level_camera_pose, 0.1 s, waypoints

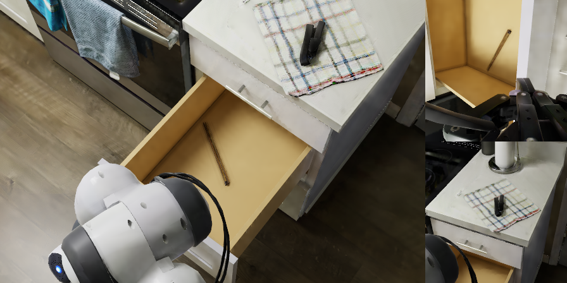R -149 1464 494, 45 69 56, -42 72 -55, 2. Camera 1296, 0 90 43, 100 0 0
R463866373545569556458572445002

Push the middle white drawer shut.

R459873372545569557457573446002
